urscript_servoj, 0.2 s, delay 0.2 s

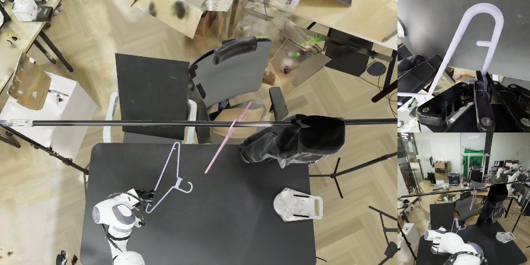R joints 12 17 12 -113 -58 123 71, 631 111 273, 37 -57 -73, 32 82 -47, 7. Camera 464 -125 1926, 29 1 -96, 5 -100 0
servoj([0.2031, 0.3039, 0.2078, -1.9769, -1.0127, 2.1423, 1.2439])
rq_move(235)

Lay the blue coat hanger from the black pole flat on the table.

servoj([0.1749, 0.3919, 0.1879, -1.9902, -1.0093, 2.3159, 1.3759])
rq_move(254)
